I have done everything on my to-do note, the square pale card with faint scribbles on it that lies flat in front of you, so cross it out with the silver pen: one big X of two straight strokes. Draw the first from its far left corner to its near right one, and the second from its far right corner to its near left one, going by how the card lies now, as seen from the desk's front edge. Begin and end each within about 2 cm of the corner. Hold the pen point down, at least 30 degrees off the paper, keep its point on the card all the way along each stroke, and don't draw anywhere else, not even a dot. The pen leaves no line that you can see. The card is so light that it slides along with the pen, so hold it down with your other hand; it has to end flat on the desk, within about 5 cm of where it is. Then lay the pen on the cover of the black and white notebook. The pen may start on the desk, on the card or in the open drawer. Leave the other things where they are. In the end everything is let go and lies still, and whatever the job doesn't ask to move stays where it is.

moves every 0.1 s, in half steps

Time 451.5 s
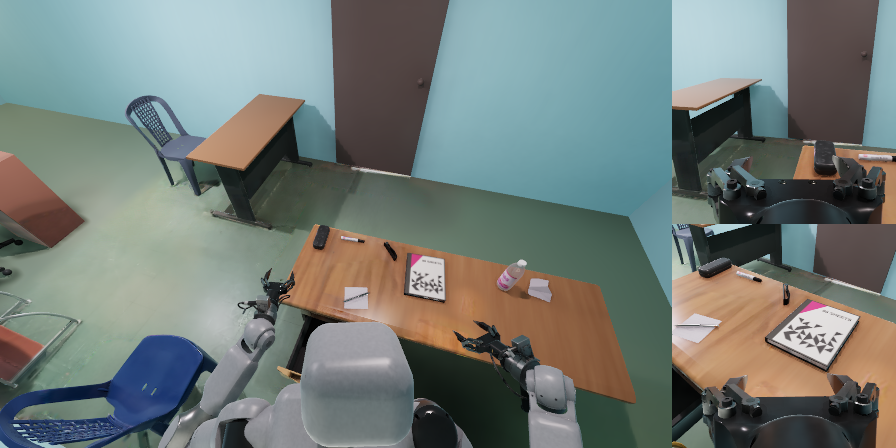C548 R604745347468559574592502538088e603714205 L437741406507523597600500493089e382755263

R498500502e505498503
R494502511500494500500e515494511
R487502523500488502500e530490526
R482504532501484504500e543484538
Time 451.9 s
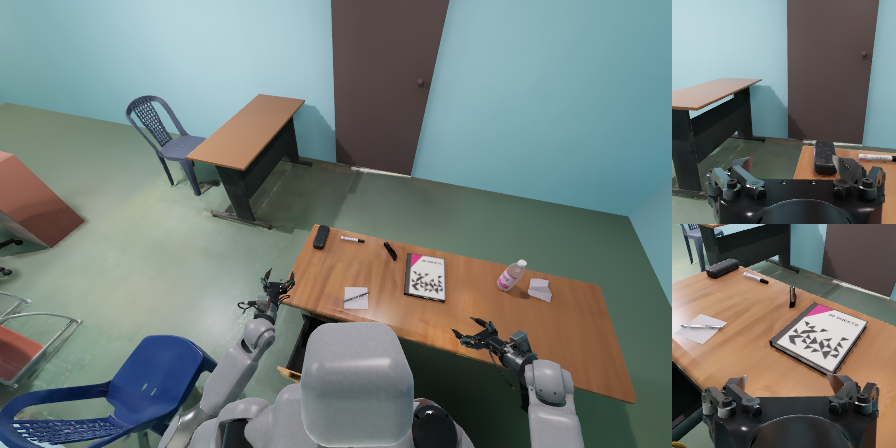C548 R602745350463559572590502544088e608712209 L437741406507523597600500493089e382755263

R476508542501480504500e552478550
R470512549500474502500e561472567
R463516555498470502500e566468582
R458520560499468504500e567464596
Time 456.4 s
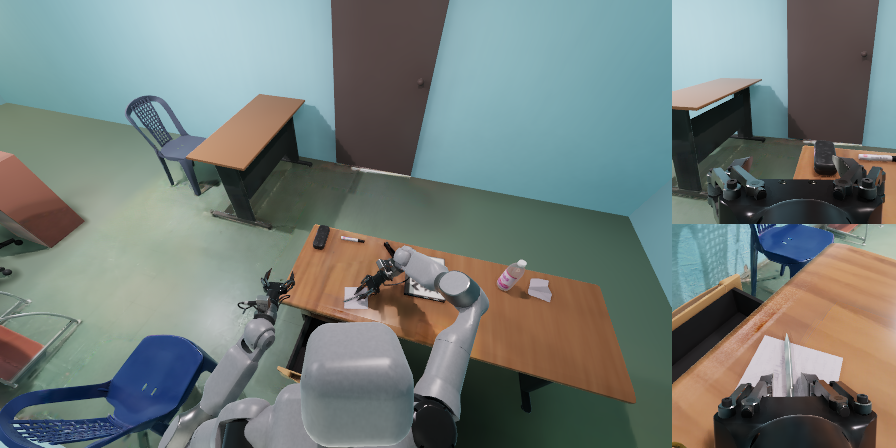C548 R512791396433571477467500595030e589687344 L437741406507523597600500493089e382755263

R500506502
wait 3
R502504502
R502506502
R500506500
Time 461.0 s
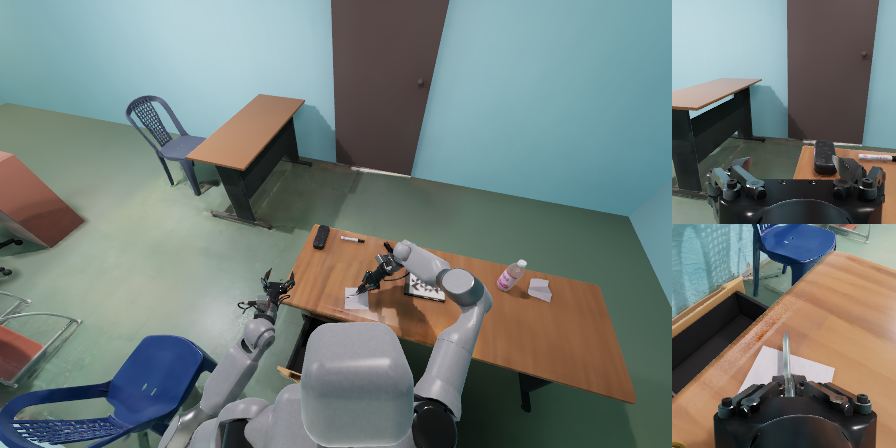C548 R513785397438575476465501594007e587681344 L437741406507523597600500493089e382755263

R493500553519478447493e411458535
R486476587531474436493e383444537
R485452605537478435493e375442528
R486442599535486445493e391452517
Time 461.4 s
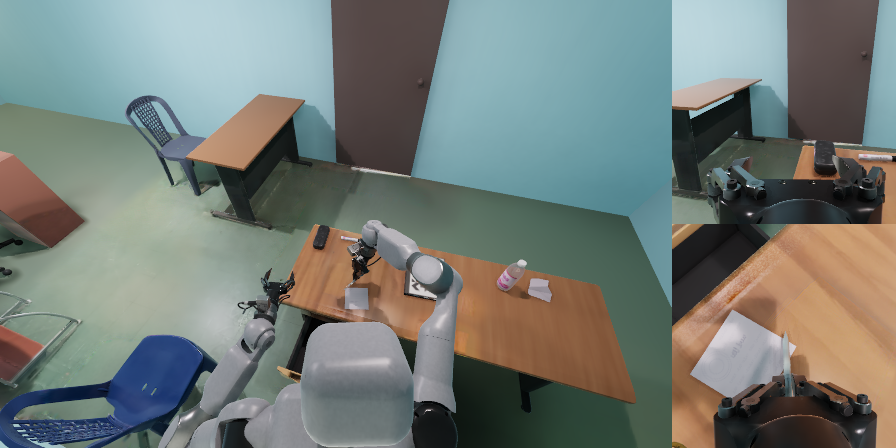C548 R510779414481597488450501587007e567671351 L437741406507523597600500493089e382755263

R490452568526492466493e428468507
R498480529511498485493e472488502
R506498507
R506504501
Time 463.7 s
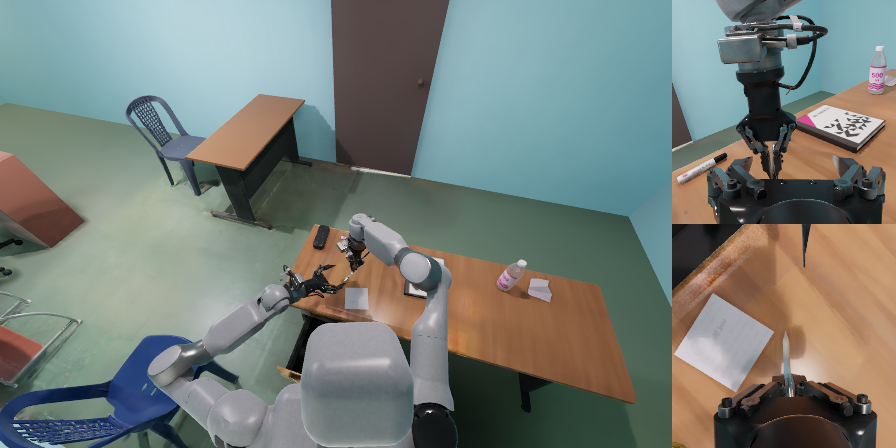C548 R510775420492600496449499586007e559668351 L498748401577537552552509415089e371722303

L470534492490526522500e483406528
L451526498492520520500e485410515
L439518501493516516500e485418505
L433514504493512514500e487428499
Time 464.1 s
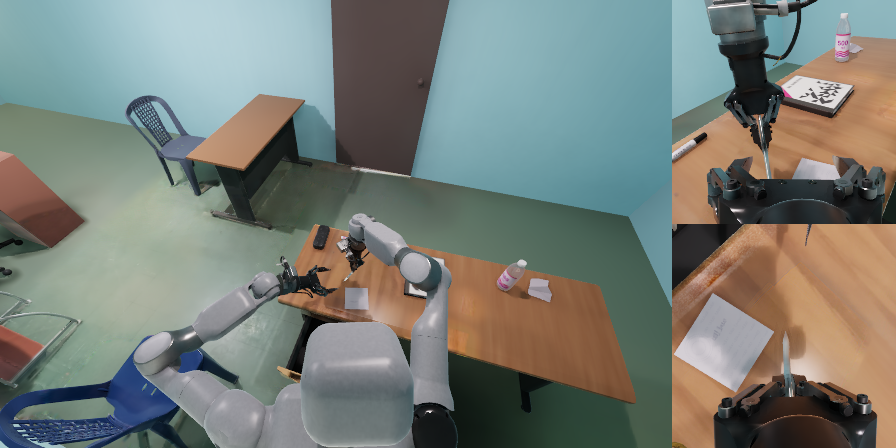C548 R510775420492600496449499586007e559668351 L490753399579549536537509408089e368705307

L434506506493508514500e491440496
L444502506494506511500e492452493
L456498505497504507500e494466493
L472500504e496480493
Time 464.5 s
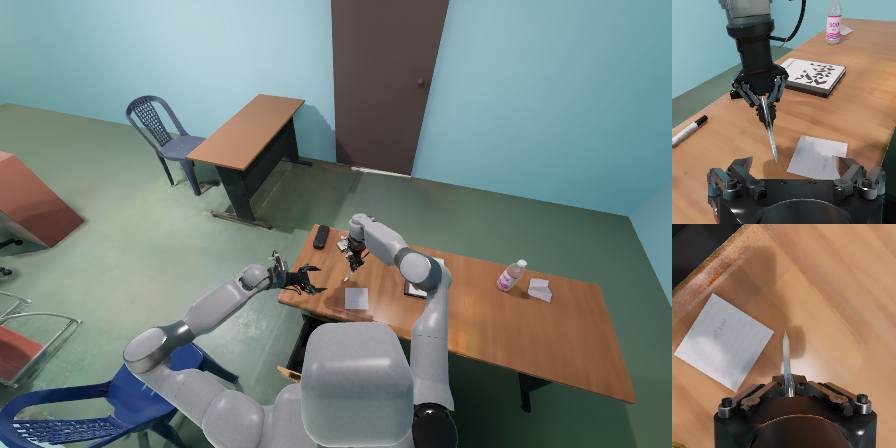C548 R510775420492600496449499586007e559668351 L480753399577555531532508406089e366697306

L486500503e497492497
L496500499
hold
hold
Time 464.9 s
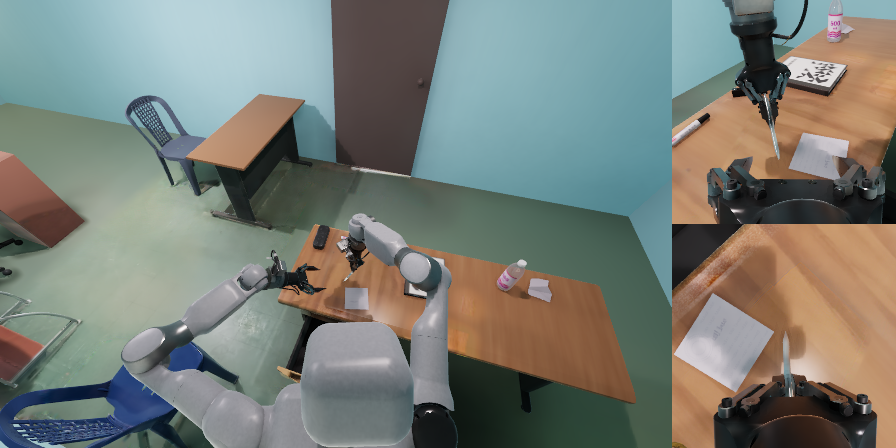C548 R510775420492600496449499586007e559668351 L479754399577555531532508406089e367696307

hold
L509510502498506500500e508502517
L531538504495522505500e530514553
L554574503492538510500e558528592
L561594497490546512500e580538606
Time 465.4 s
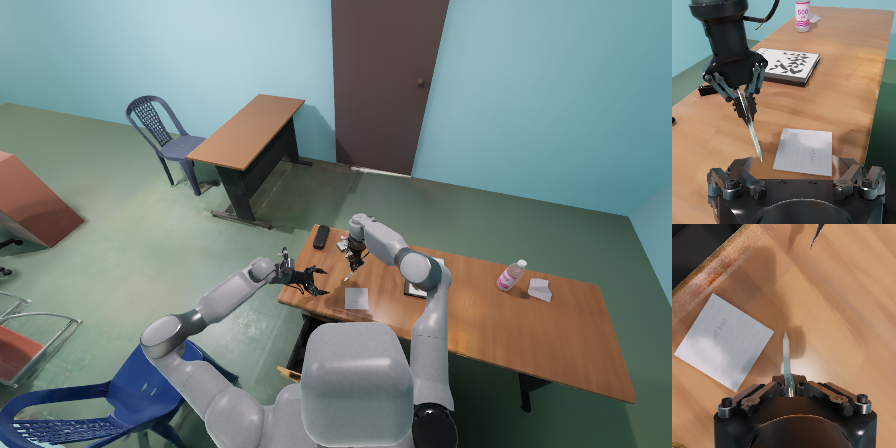C548 R510775420492600496449499586007e559668351 L487763397579560512511505401089e373699317

L550594494490542512500e581538593
L532566497492528510500e560530561
L511532504495510505500e528514527
L501508506
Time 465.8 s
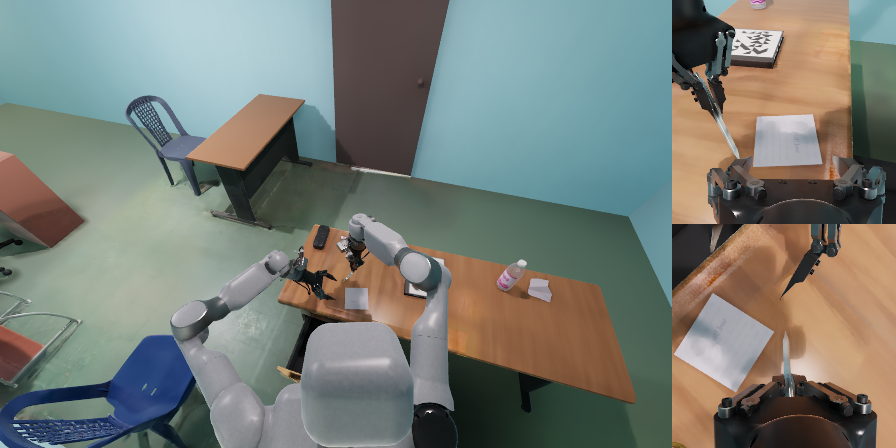C548 R510775420492600496449499586007e559668351 L492774396576565496494500400089e384704328

hold
hold
hold
L522522497500500500460
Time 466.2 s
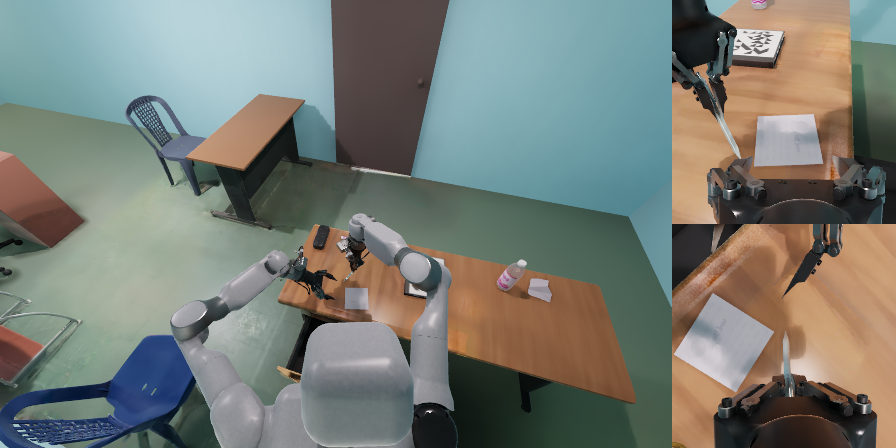C548 R510775420492600496449499586007e559668351 L493774397576564496495501400084e384704329

L542544497500500500460
L533536493500502500460
L529536494500500500460
L533538501500498500469
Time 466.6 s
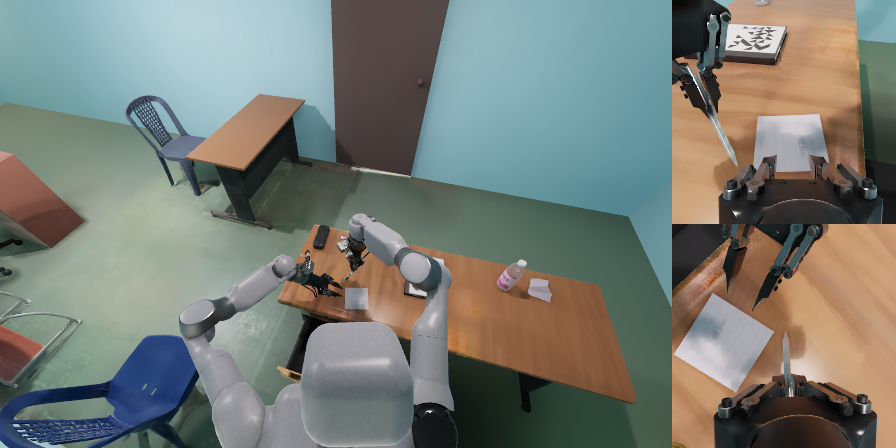C548 R510775420492600496449499586007e559668351 L500781397577564497495501400029e388708331

L539542492498502500482
L528532496500502500494
L516528501
L508528500
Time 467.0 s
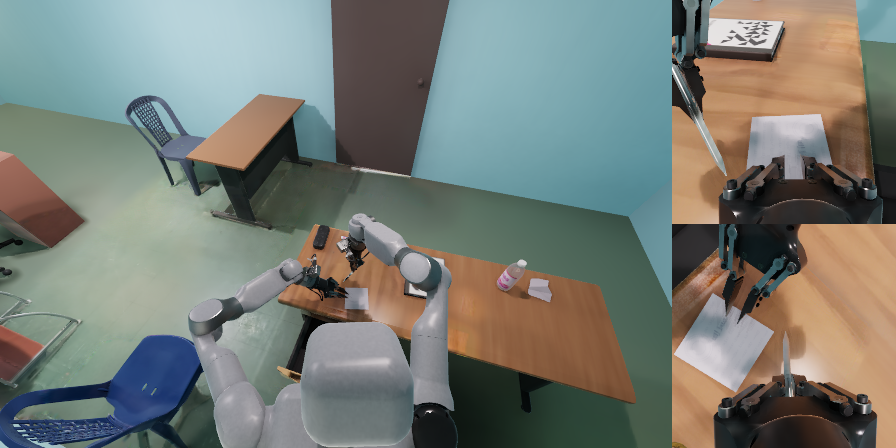C548 R510775420492600496449499586007e559668351 L505787396577564496494501400017e391711333

L506526499
L504522499
L504516499
L502512500
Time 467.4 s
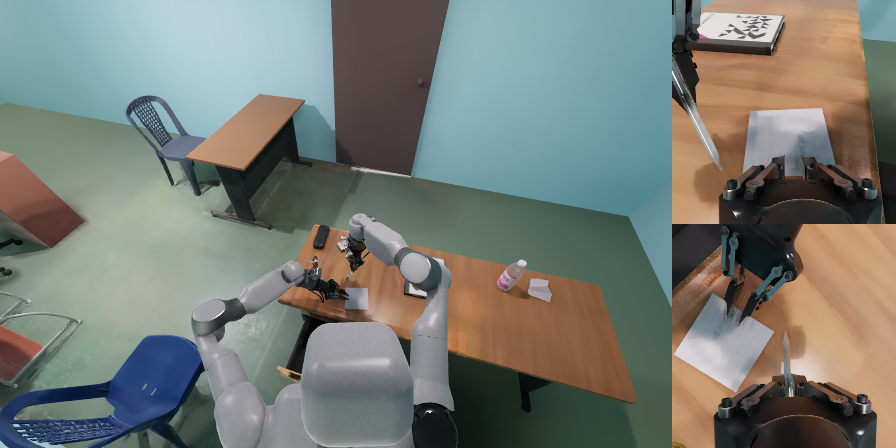C548 R510775420492600496449499586007e559668351 L506791396577564496494501400017e392713334

L502512500
L500512500
L500512500
L500512500
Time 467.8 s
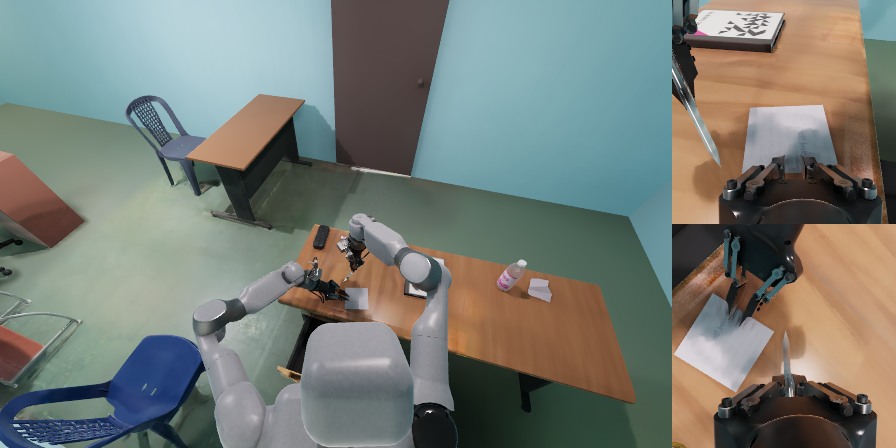C548 R510775420492600496449499586007e559668351 L506792396577564496494501400017e393713334

L502512500
L502510498
L500510498
L500510498
L500510498
L499510496
L497508497
L497508497
L497508497
L497510497
L497510497
L497508497
L497508497
L497508497
R508512490 L497508497
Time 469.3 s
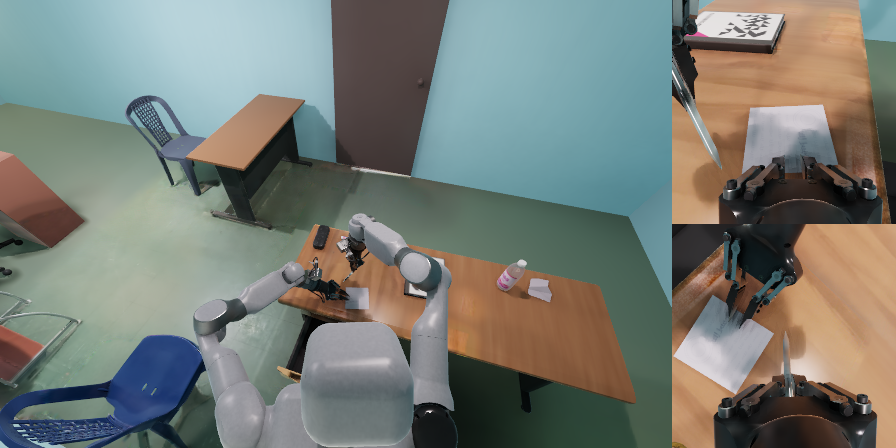C548 R510775419492600496449499586007e560668351 L506792396577563496494501400017e393714334

R516524480 L497508497
R518526478 L497508497
R512522481 L497508497
R511518485 L497508497
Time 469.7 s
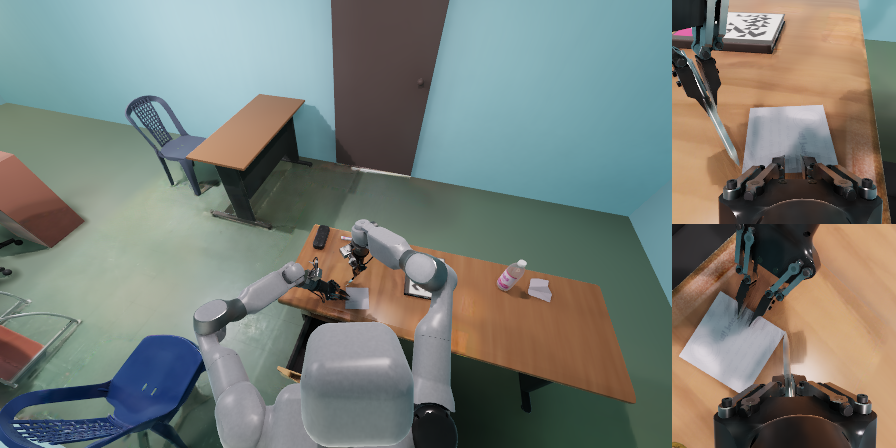C548 R513780416492600496449499586007e563668350 L506792396577563496494501400017e393714334

R513518485e522512499 L497508497
R516512486501500496493e522506497 L497508497
R511510483503500493493 L497508497
R510504481503498493493 L497508497
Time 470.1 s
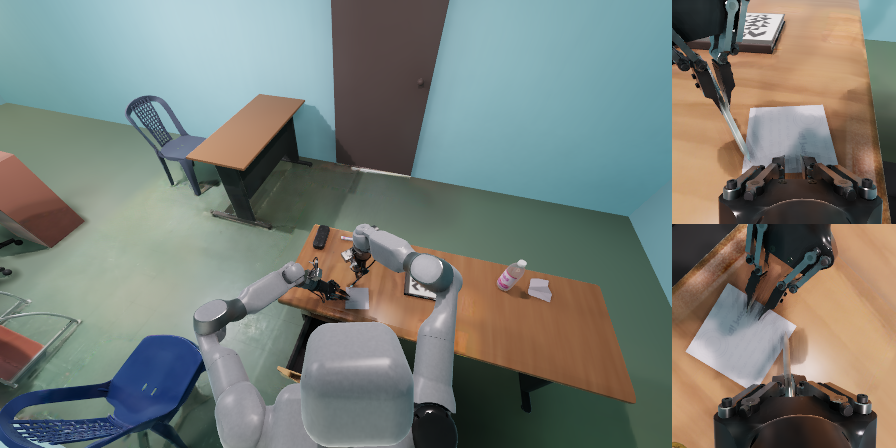C548 R515782414494600497449499586007e566668350 L506792396577563496494501400017e393714334

R516500478 L497508497
R520500479 L497506497
R520500479502500498493 L497508497
R518500478 L497508497
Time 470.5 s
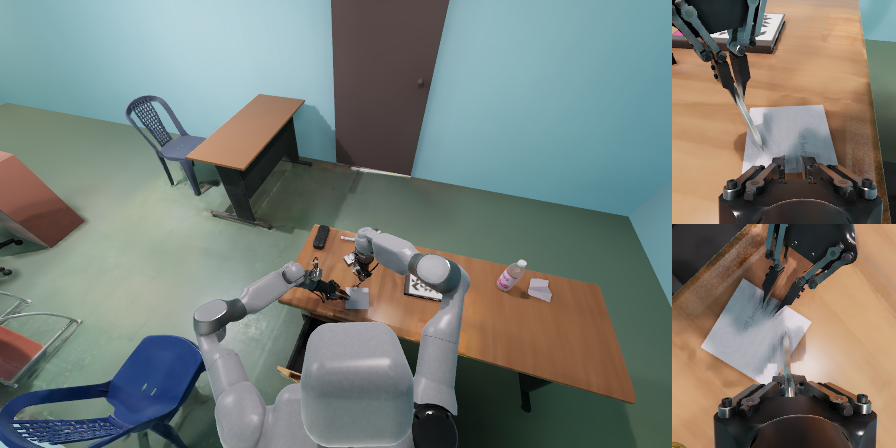C548 R519782410496600499449499586007e570665348 L506792396577563496494501400017e393714334

R517502476e529498490 L497508497
R520502479e529498490 L497508497
R516502478500500498493 L497508497
R516500478 L497508497
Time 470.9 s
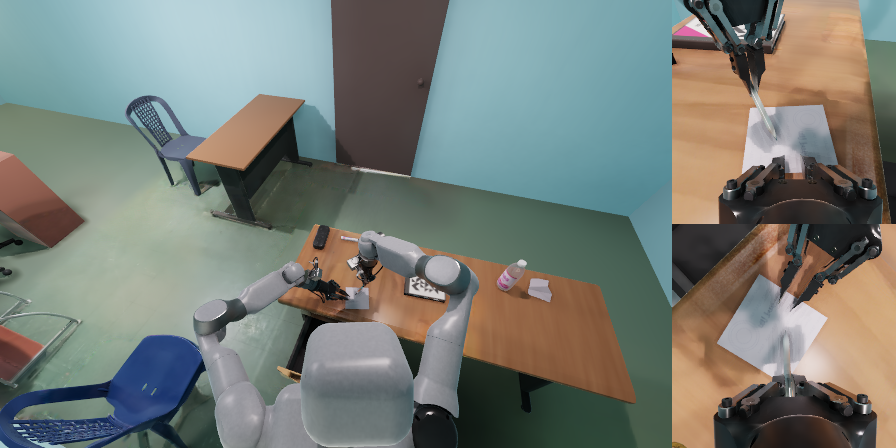C548 R523782406497600499449500586007e575664346 L506792396577563496494501400017e393714334

R518500478 L497508497
R520500479502500498494 L497508497
R518500478 L497508497
R517502476 L497508497
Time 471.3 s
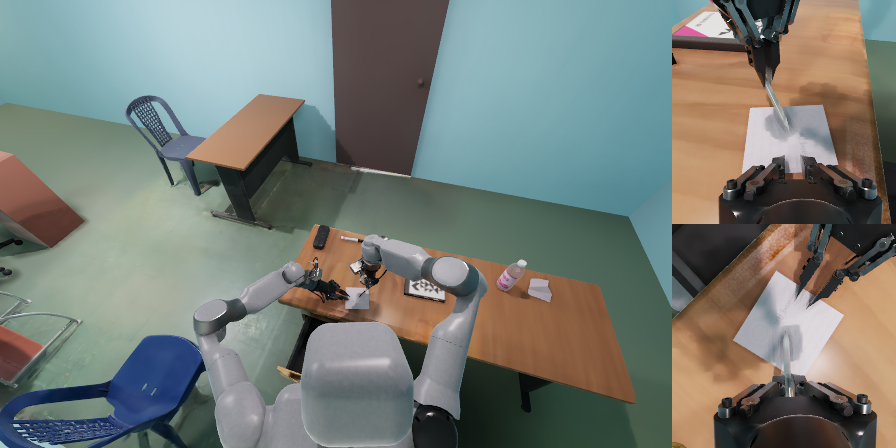C548 R526782402498600500449499586007e579662343 L506792396577563496494501400017e393714334

R520502479 L497508497
R520500479502500498494 L497508497
R520500477 L497506497
R517502476 L497508497
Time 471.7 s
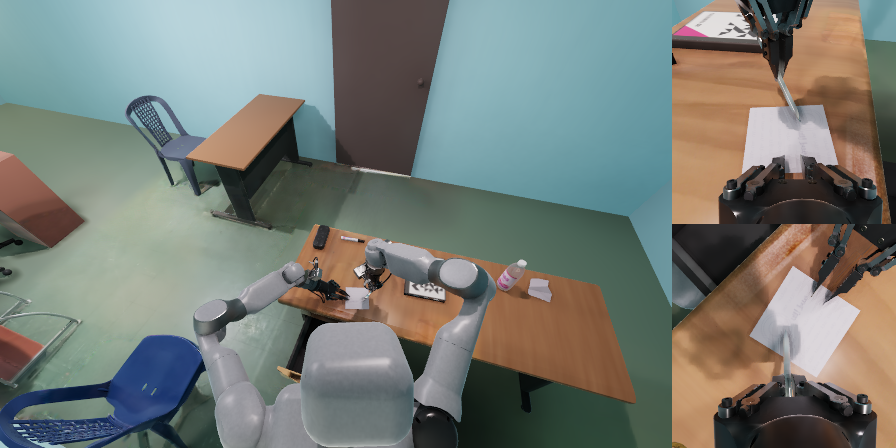C548 R530782398499600501449499586007e583660341 L506792396577563496494501400017e393714334

R518502480500500498494 L497508497
R518500480 L497508497
R520500479502500498494 L497508497
R520500479 L497508497
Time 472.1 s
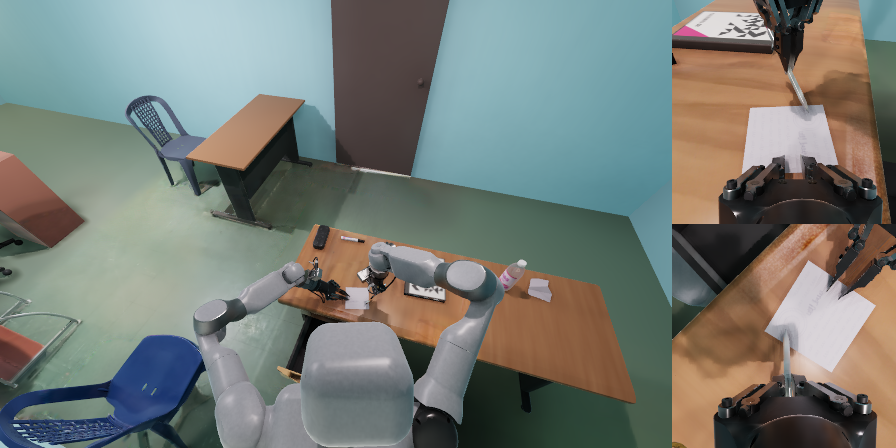C548 R534782394500600502449499586007e586659338 L506792396577563496494501400017e393714334

R518500478 L497508497
R515494483 L497506497
R512484487 L497506497
R508480507500500498494 L497508497
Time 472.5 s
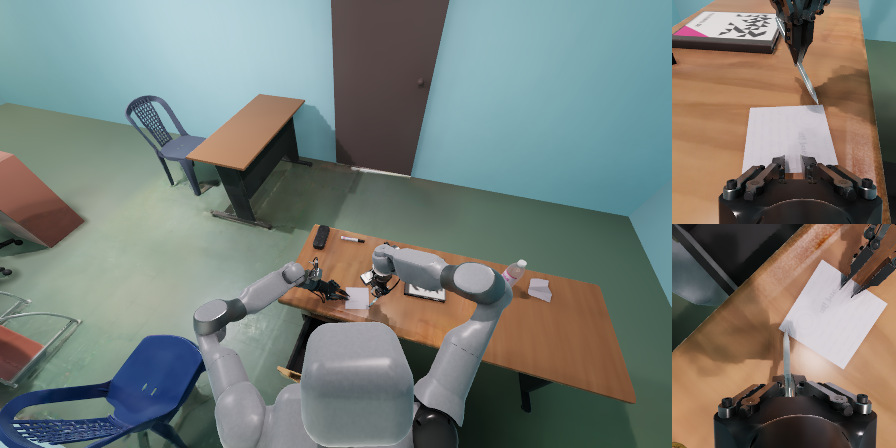C548 R537780391501600501449499586007e589657336 L506792396577563496494501400017e393714334

R505482522 L497508497
R504484546 L497508497
R505486562502500500494 L497508497
R507492570 L497506497
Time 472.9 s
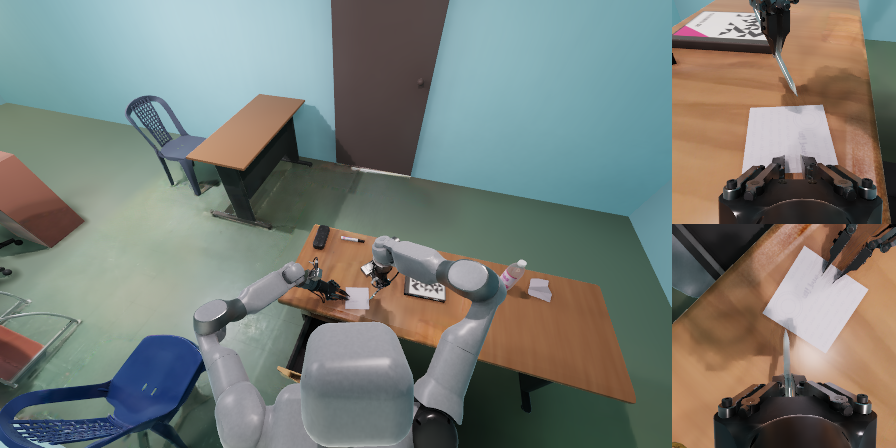C548 R538778398502600502448500586007e586657337 L506792396577563496494501400017e393714334

R507494570502500498493 L497508497
R506498568 L497508497
R504498567 L497508497
R505502552 L497506497
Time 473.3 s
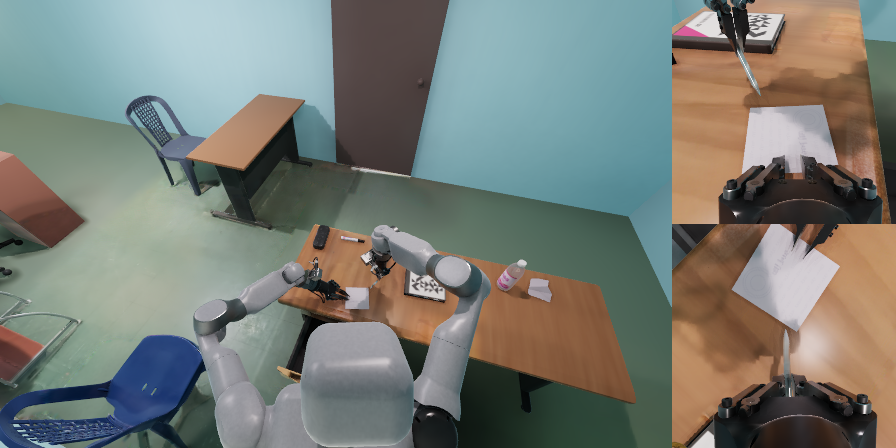C548 R539778413503600502448500585007e580662343 L506792396577563496494501400017e393714334

R504504540 L497508497
R495510515 L497508497
R489516498 L497508497
R483520489 L497508497
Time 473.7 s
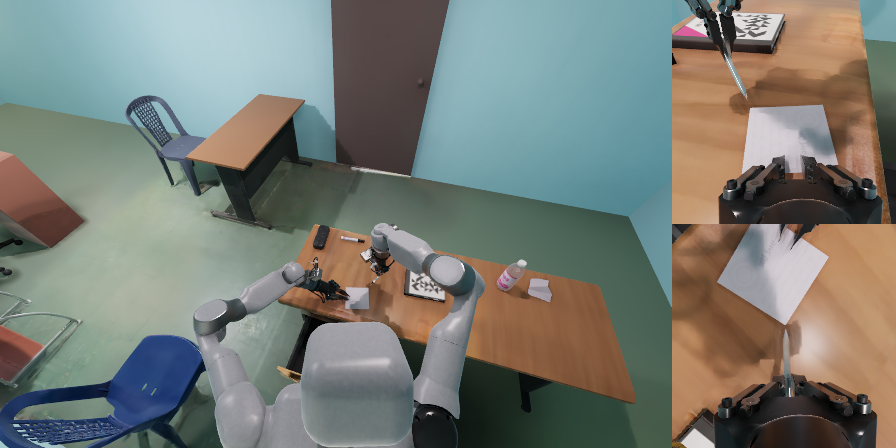C548 R539780416503600503449499586007e577664345 L506792396577563496494501400017e393714334

R483520485 L497506497
R485514485503500495493 L497506497
R485508485504500491493 L497508497
R479504480503498493493 L497508497
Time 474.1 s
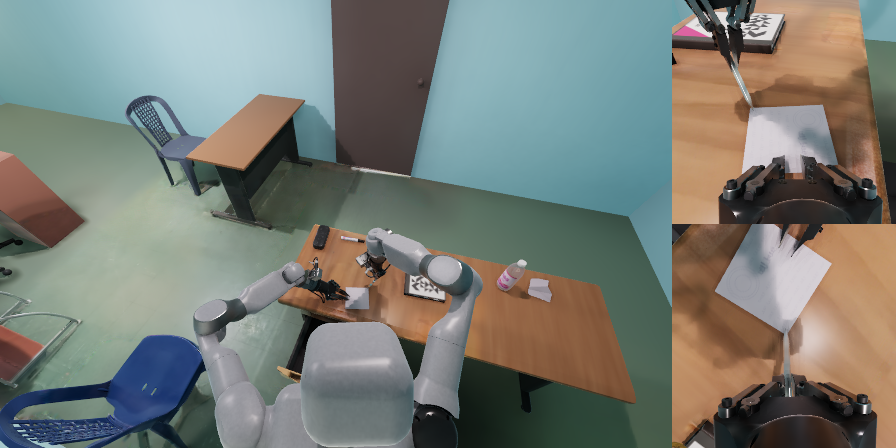C548 R536782413506600505449499586007e576663345 L506792396577563496494501400017e393714334

R479504478 L497508497
R481504477 L497508497
R479502478 L497508497
R475502477500498498493 L497508497
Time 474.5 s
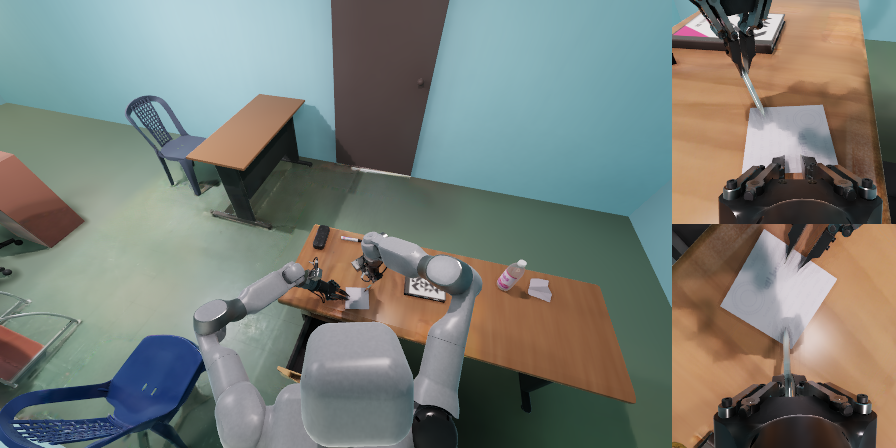C548 R533782410508600505449499586007e575662345 L506792396577563496494501400017e393714334

R475502477 L497508497
R475502477 L497506497
R477500478500500498493 L497506497
R477500478 L497508497
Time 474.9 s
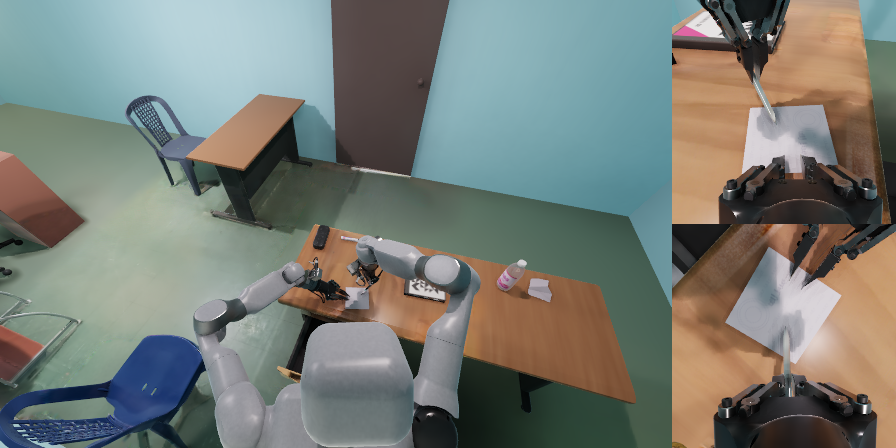C548 R529782406509599506449500586007e574660345 L506792396577563496494501400017e393714334

R475500479 L497508497
R477500480502500500493 L497508497
R475500481 L497508497
R475500477 L497506497
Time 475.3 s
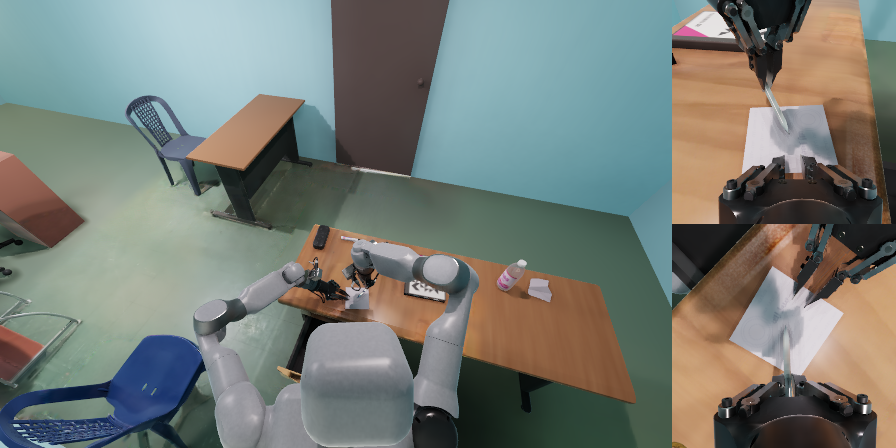C548 R525783402510599507449499586007e572659345 L506792396577563496494501400017e393714334

R477500478500498498493 L497506497
R477500480 L497508497
R477500478 L497508497
R479500480502500498493e498504502 L497508497
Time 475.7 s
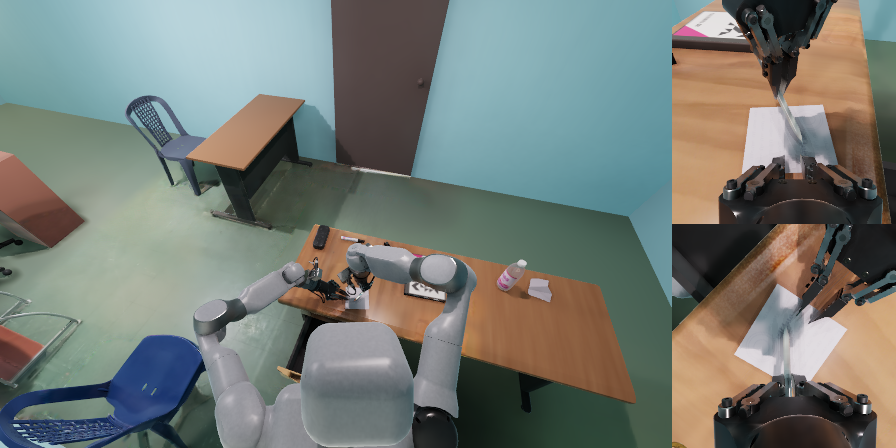C548 R521782398511599508449499586007e571658345 L506792396577563496494501400017e393714334

R477500478 L497506497
R475502477 L497506497
R479502480 L497508497
R477502478 L497508497
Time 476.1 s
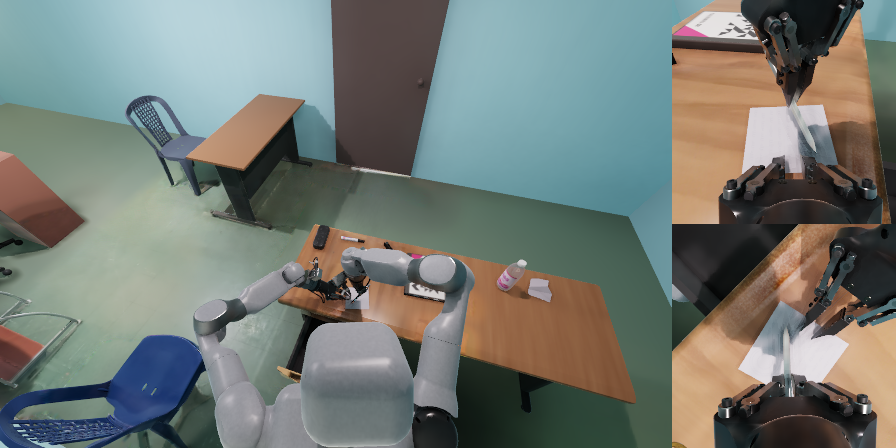C548 R517782395512599508449499586007e570659345 L506792396577563496494501400017e393714334

R477502478502500498493 L497508497
R480492482 L497508497
R484484483 L497506497
R492480491 L497496497
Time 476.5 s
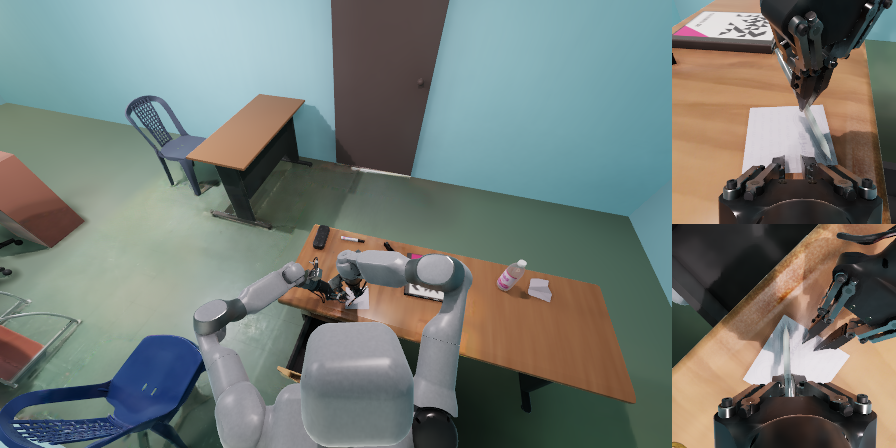C548 R514781392513599509449499586007e568657345 L506792396577564496494501400017e393713334

R492480493 L497486497
R495478497 L484474499498500502540
R498474498 L472464504500500500540
R498478498 L473470508502498500540
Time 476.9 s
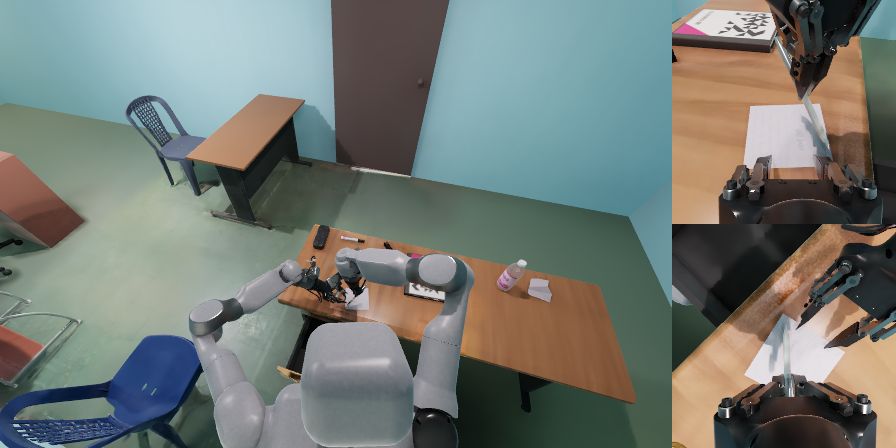C548 R513776391513599509449499586007e569655344 L502790396576565496495500400052e391711333

R498484498 L483480506502500498540
R498490498 L491484504502500498530
R498492498 L489484506502500500517
R498494498 L489484506502500500505
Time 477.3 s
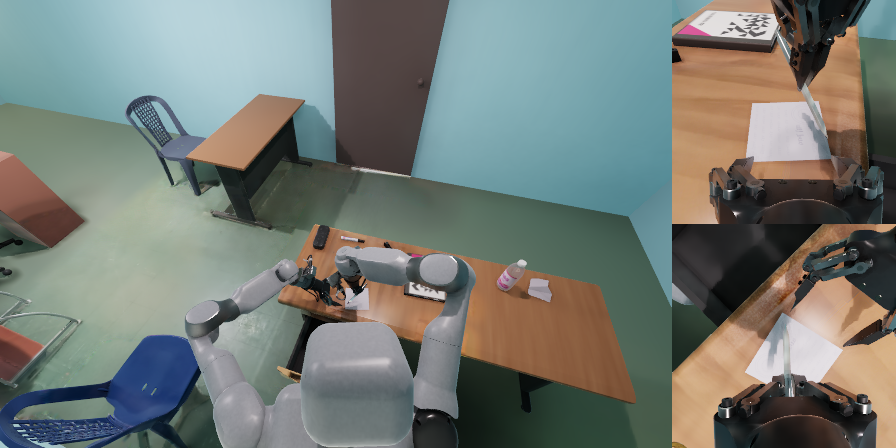C548 R513775391513599509449499586007e569654343 L500788396576565496495500400087e389710332

R498494498 L493486506
R498492498 L491488504
R498492498 L491486504
R498494498 L495488505
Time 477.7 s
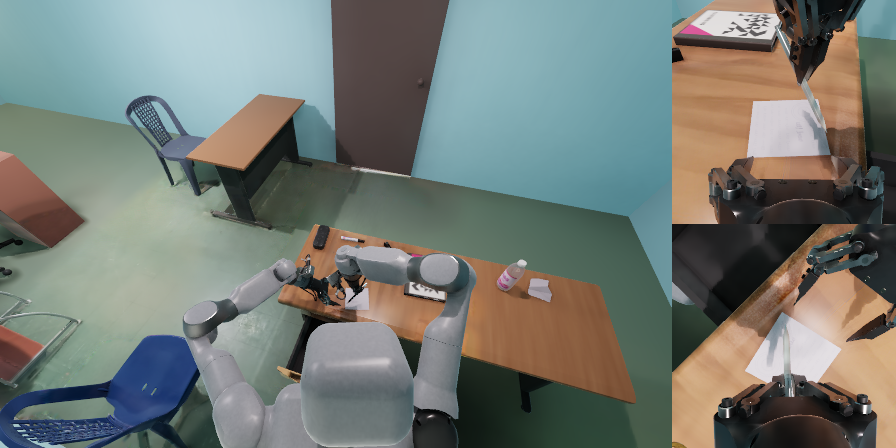C548 R513773392513599509449499586007e569653343 L498787396576565496495500400087e388710331

L501490504
L501490504
L501490504
L501490504
L500492502
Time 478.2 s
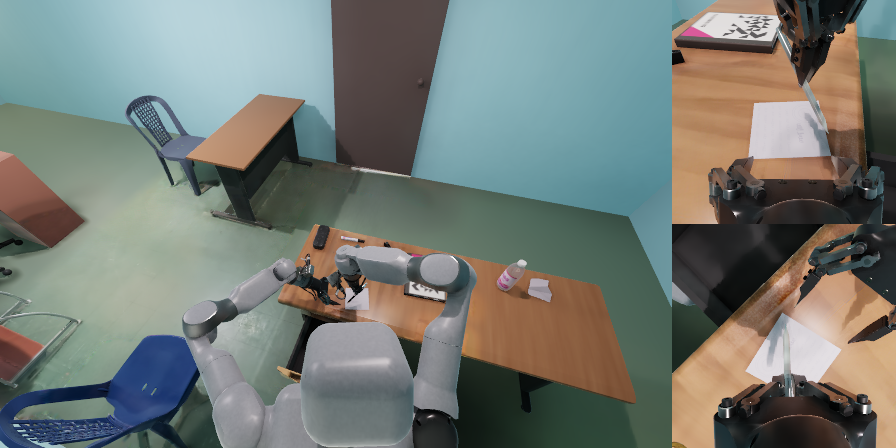C548 R513773391513599509449499586007e569653343 L498787396576565496494501400087e388710331

L500496502
hold
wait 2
R511504506497506505493e512506499
R542510524489524517493e544518495
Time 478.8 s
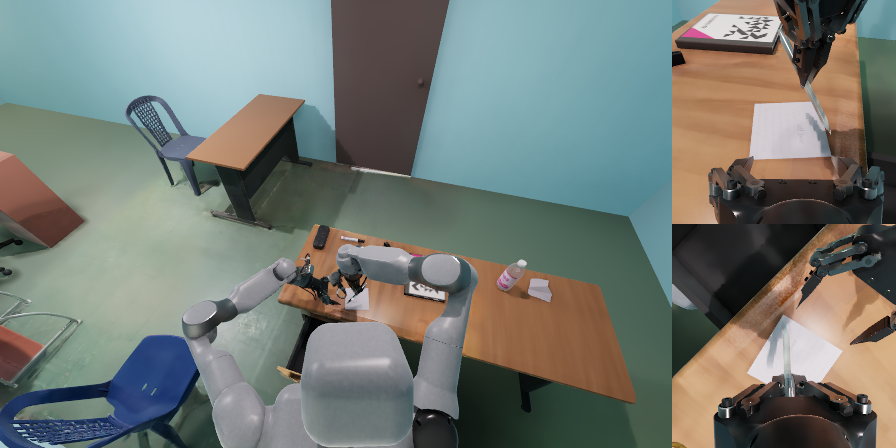C548 R513773391511599507449499586007e570653343 L498786396576565496494501400087e388709331

R589520555482550532493e583536487
R640526583481570545493e613552472
R685526602487582554493e628564457
R727524605496588556493e628568440
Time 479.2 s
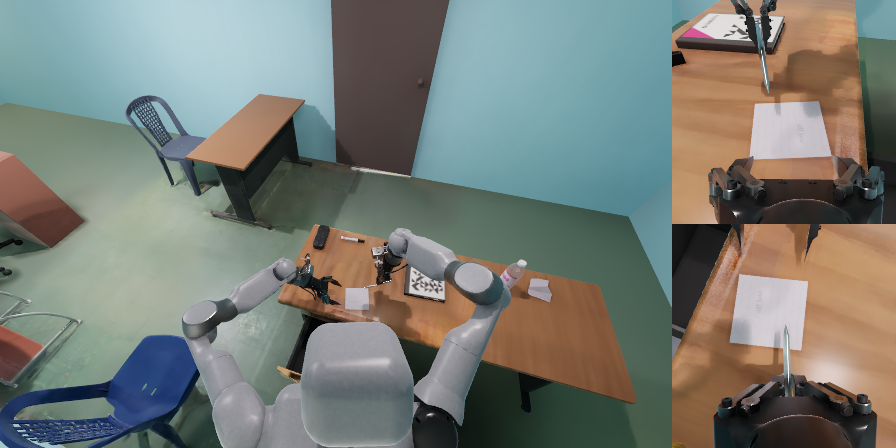C548 R542777406472596497499503600007e594664335 L498786396576565496494501400087e388709331

R759522594506586550493e618568430
R766518570514576538493e599560428
R733512541516560525493e573546438
R655508518511538512493e541528461
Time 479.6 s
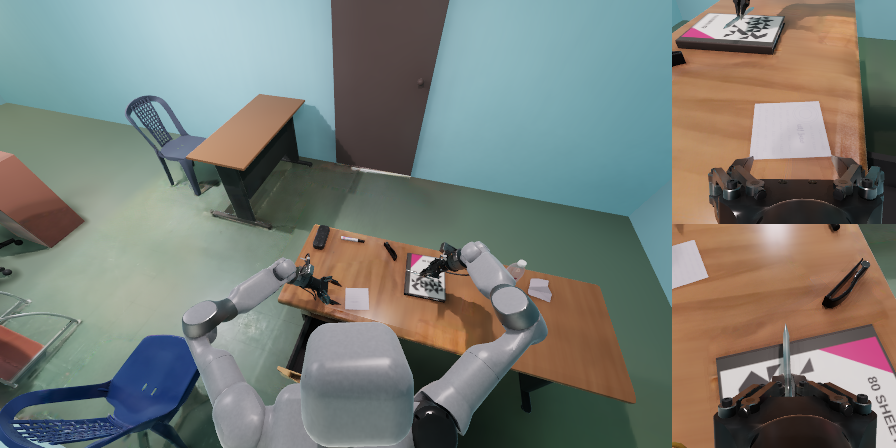C548 R589780418452585524545501589007e613675322 L498786396576565496494501400087e388709331

R565504507504514501493e514512487
R511500504
hold
hold
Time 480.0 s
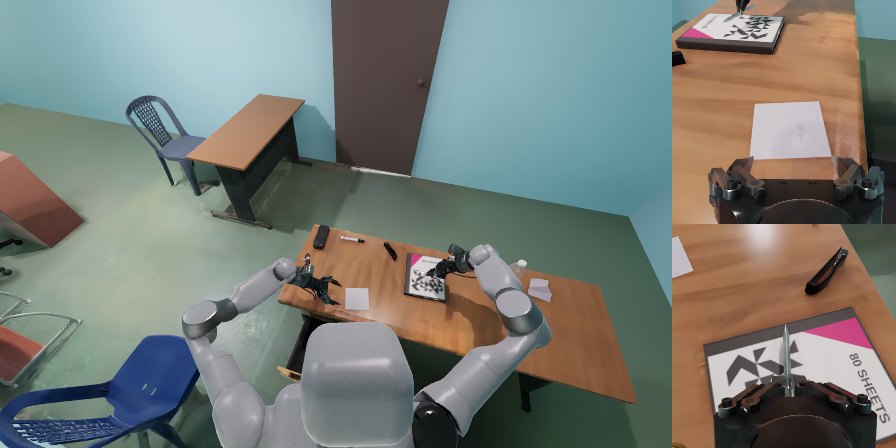C548 R593780419453584526548500588007e614676321 L498786396576565496494501400087e388709331

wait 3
R502512502
R500522502
R500518500
R498512500
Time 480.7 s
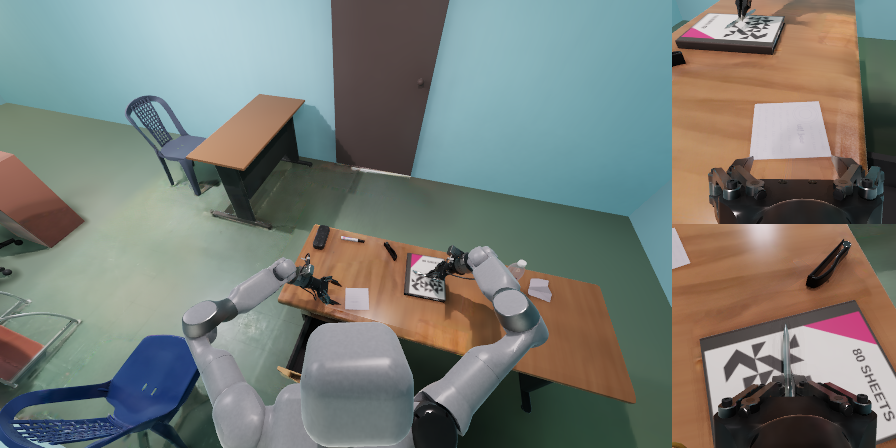C548 R594784419454585526548500588007e614677322 L498786396576565496494501400087e388709331

R498512502
R498512500
R500510500
R498506502
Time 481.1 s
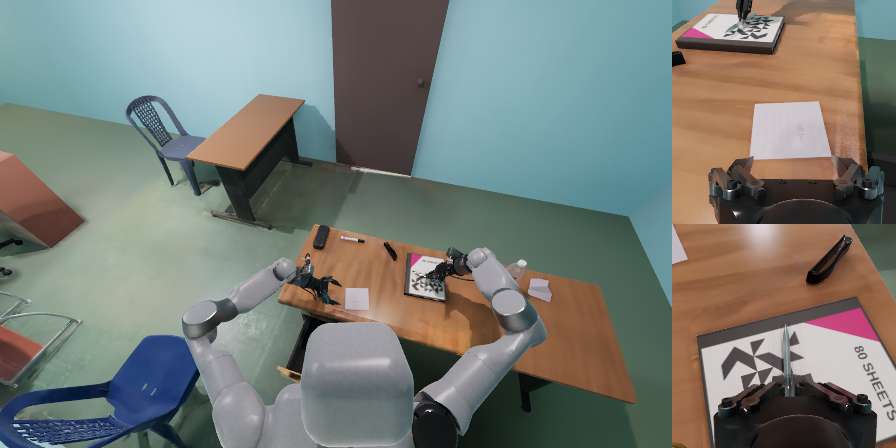C548 R594786419454585526548500588007e613678322 L498786396576565496494501400087e388709331

R498506502
R498506502
R500506502
R498506500
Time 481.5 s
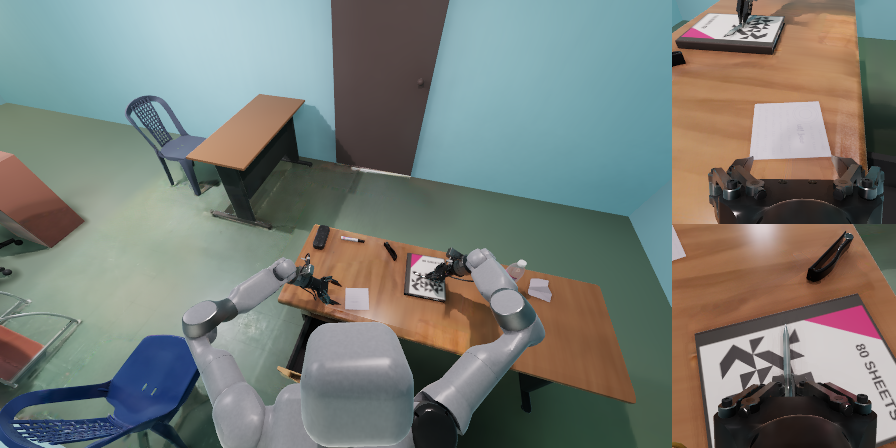C548 R594787419454585526548500588007e613679323 L498786396576565496494501400087e388709331

hold
hold
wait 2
R498498500500500502515
R498498500500500502515
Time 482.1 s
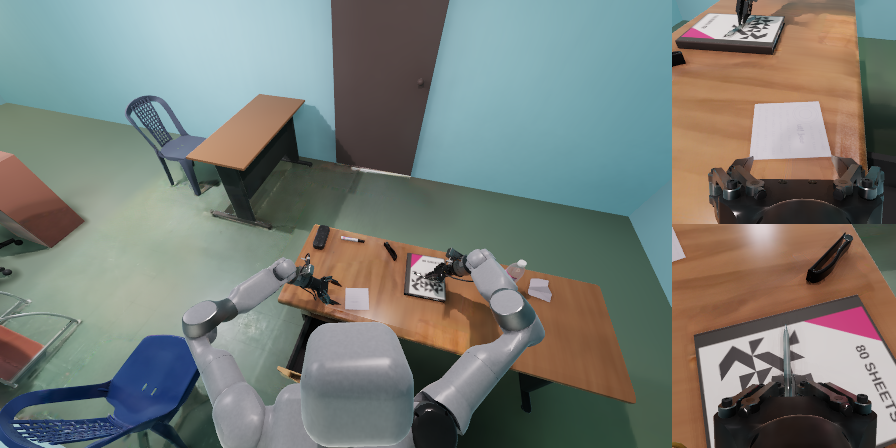C548 R593787419453584526548500588013e613679323 L498786396576565496494501400087e388709331

R502498500498500500512
R502496500
R508468498500502500540
R511442496500502500540
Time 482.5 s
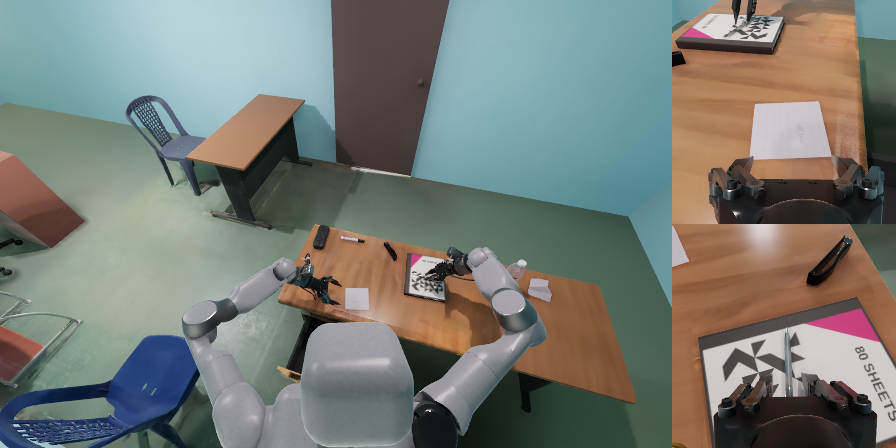C548 R594783419453584526549500587040e614678322 L498786396576565496494501400087e388709331

R523434491502500500540
R527440484500500500537
R520466488500500500525
R507490496500500500513
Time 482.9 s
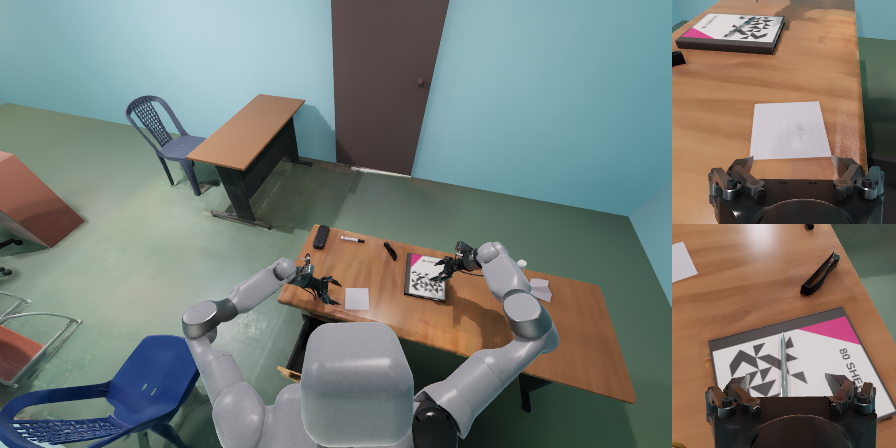C548 R598773417453584527549500587084e616673317 L498786396576565496494501400087e388709331

R499502496
hold
hold
hold
